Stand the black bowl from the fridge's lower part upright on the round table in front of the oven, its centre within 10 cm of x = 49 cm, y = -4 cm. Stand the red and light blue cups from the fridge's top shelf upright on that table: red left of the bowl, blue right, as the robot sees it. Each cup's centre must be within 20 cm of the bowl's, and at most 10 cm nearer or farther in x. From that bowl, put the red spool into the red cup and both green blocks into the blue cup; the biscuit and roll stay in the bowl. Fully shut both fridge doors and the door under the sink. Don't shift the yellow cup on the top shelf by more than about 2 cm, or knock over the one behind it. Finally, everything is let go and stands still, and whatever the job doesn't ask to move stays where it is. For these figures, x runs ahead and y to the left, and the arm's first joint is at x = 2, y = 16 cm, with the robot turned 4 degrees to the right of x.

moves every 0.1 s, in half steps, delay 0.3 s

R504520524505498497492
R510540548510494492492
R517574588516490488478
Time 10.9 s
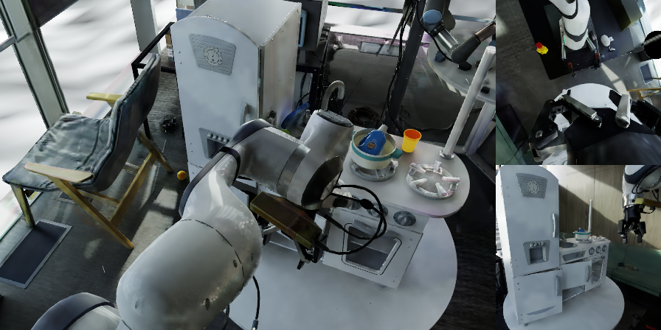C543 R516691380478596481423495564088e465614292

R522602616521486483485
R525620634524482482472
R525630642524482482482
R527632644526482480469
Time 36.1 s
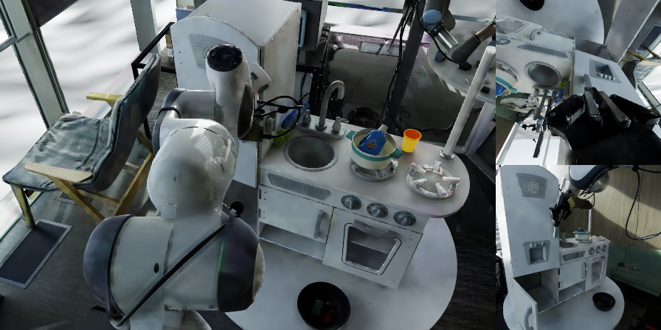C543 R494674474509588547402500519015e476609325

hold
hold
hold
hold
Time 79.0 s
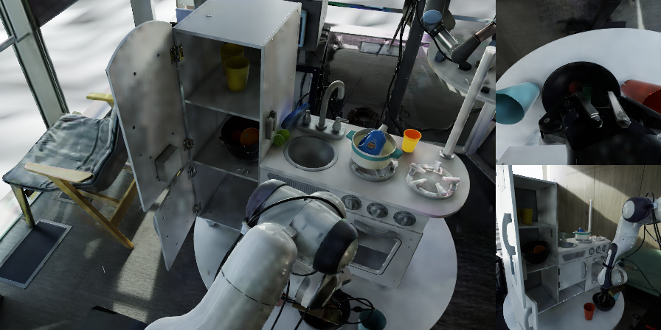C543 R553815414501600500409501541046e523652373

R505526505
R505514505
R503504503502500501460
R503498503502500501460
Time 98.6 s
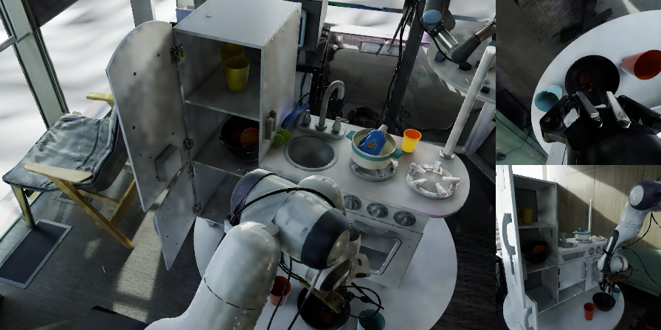C543 R560797412500600497429503571045e516639367

R513524506
R514520508
R514516508
R513514506
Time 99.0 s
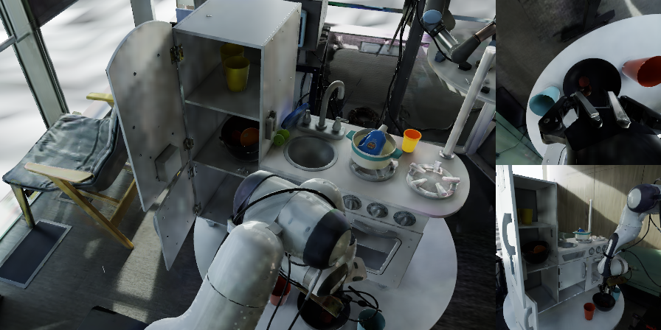C543 R559801411501600497427503568048e517641369

R510510503
R504506499
hold
hold
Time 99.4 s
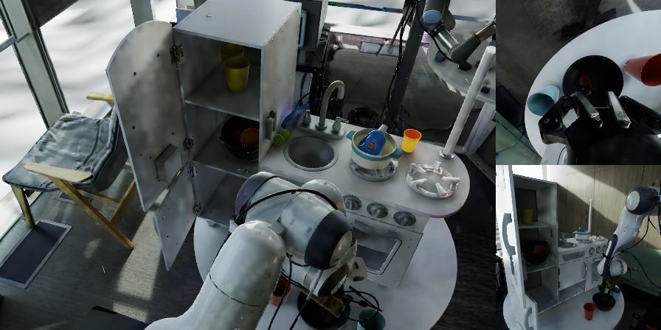C543 R560803412501600497426503568048e518643370

R498496499
R498496499
R498496499
R498496499
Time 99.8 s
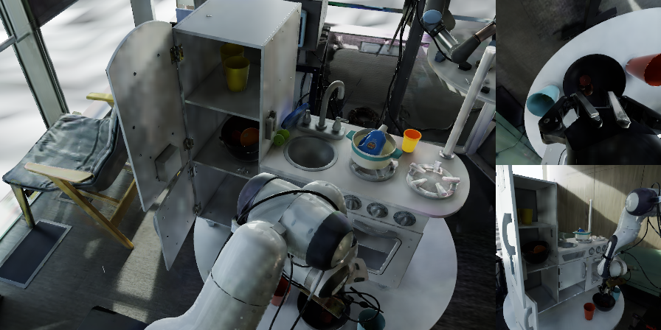C543 R561804412502600497426503568048e519644370

R498496499
R498496499
R498496499
R498496499
R498496499
R498496499
R498496499
R498496499
R498496499
R498496499
R496496499
R497498497
R497498497
R497500497
R497500497
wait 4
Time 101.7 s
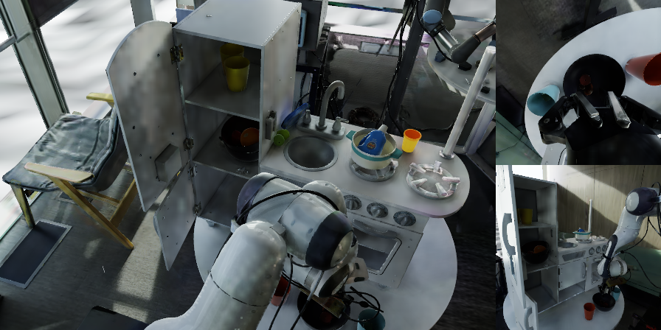C543 R561803412502600497426503568048e518643370

hold
R504522501501500502500
R506546502503500503500
R508568502
R509588505
R509594507
R508594508
R507574512
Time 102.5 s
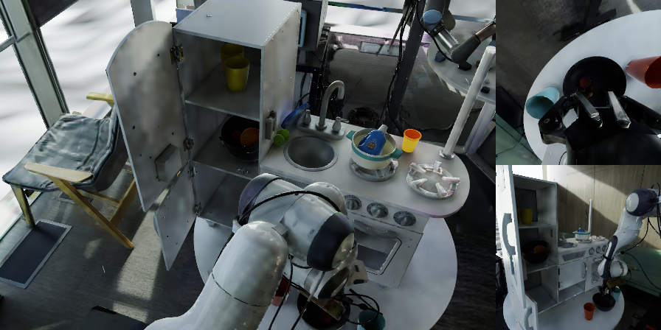C543 R560806411501600497426503568048e520645370

R510552515
R512534516
R512524516
R513520514
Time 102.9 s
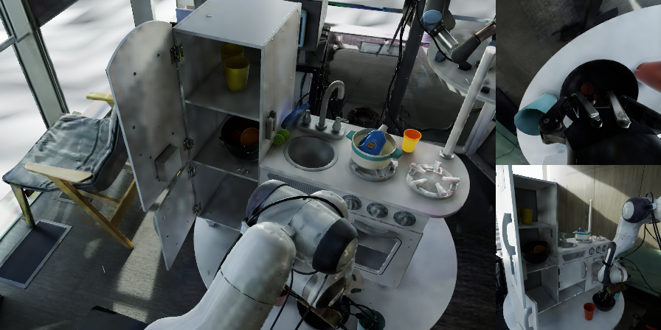C543 R560815410500600496426503567048e523652373

R511522513
R509532511
R508540508
R505542505
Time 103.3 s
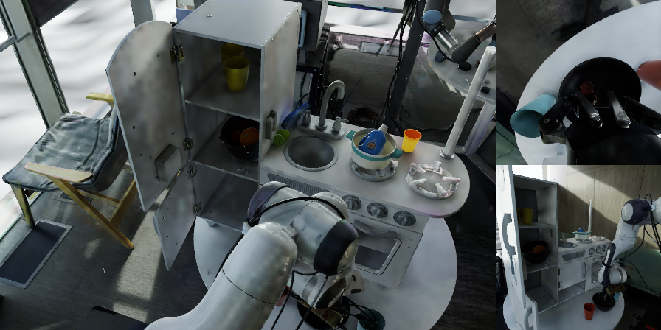C543 R560816411500600497426502568048e524654373

R503542505
R503528505
R503516505
R503506505502500501460
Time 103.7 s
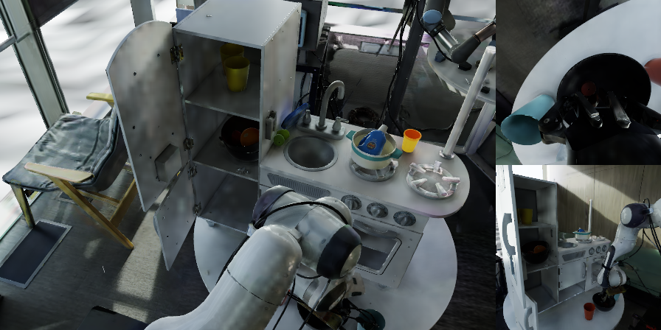C543 R561821411500600498426501568048e526658374

R501500504502500501460
R501498502502500501460
R500500500500500500463
R498500499500500500463
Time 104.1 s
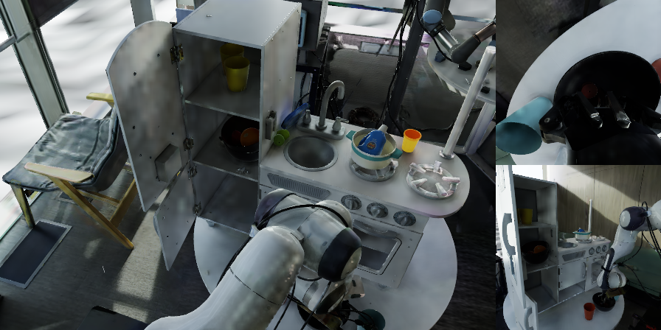C543 R561824412500600499427501568041e527660375

R498500499500500500463
hold
hold
hold
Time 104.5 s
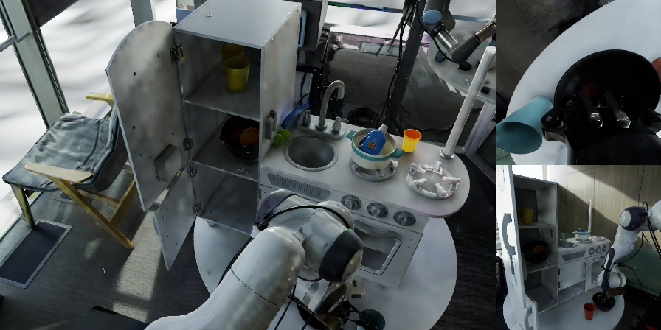C543 R562824412500600499427500568038e527660374

hold
R494476492
R487452486
R485410486
R485372486
R480346490
R470334490
R440358500
R412386511495500505490
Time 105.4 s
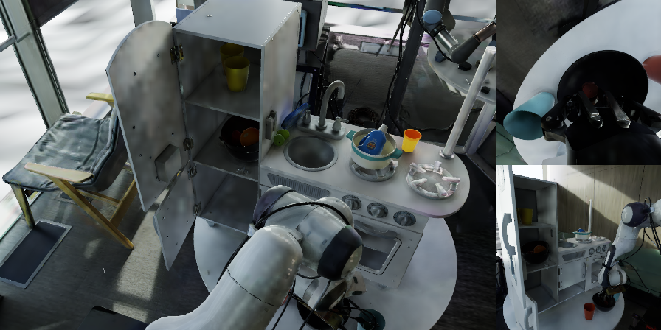C543 R562816413501600501427500568038e525654372

R369426530495502503490
R342456548495504503490
R331476555495504503490
R337482557496504501490
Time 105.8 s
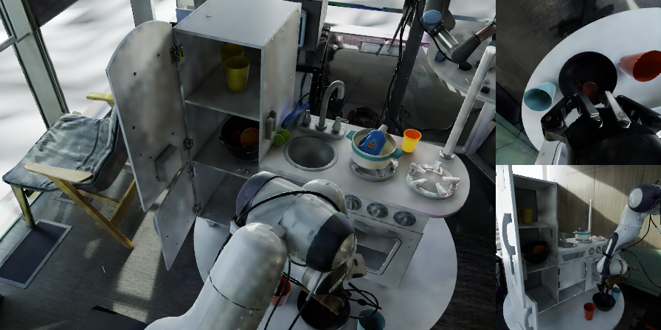C543 R557799416501600502425500567038e517640368

R372492544
R404500532499506498490
R449520511499506498490
R482540497499506498490
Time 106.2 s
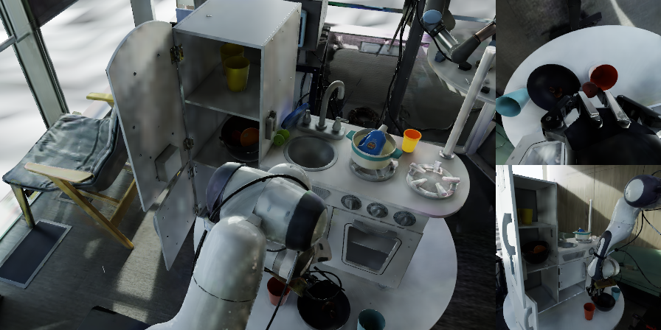C543 R532797427499600501425499566038e505637373

R503538490497506497490
R509530490497506497490
R509516496499506498490
R508506502499506498490
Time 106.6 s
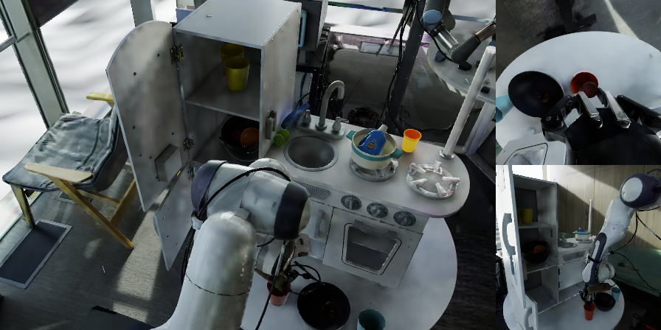C543 R522799431499600501425499566038e499638377

R507500504
R506498502
R504500501
hold
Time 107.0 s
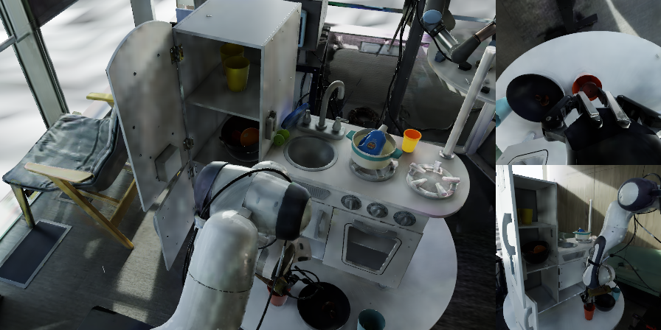C543 R522802430499600500425499566038e500640378

hold
hold
hold
hold
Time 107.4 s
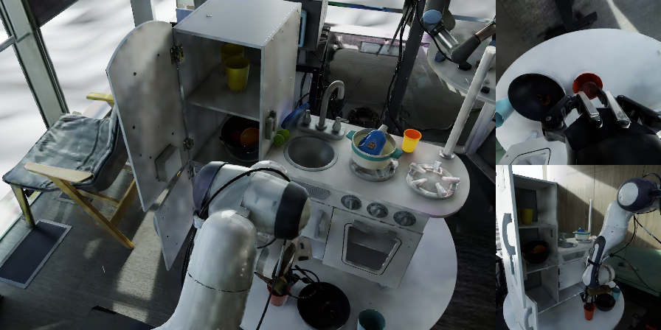C543 R523802430500600501427500568038e500640379

hold
hold
hold
hold
hold
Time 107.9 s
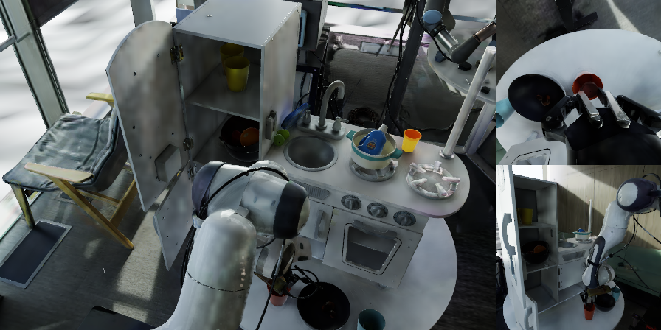C543 R523802430500600500427500568038e499641379

hold
R504518501
R505538504
R505556504
R507568504
R507554504
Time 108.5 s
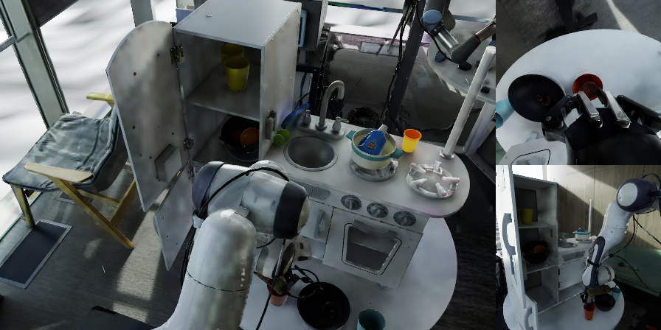C543 R523803430500600499427500568038e499641380

R507536506
R505518505506500500514
R503504505506498500500
R501500504506498500500
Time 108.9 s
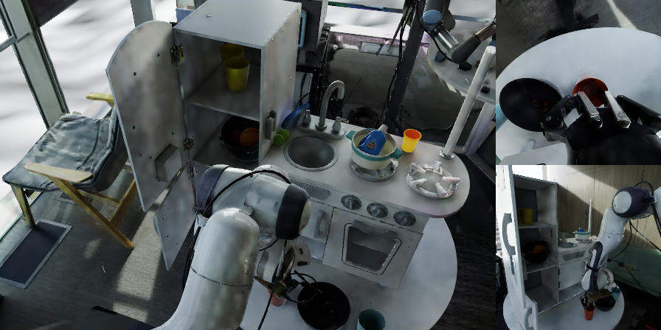C543 R523810429499600497427501568038e501646383

R500498506506498500500
R498498506506498500500
R498498506506500500496
R498498506506500500500
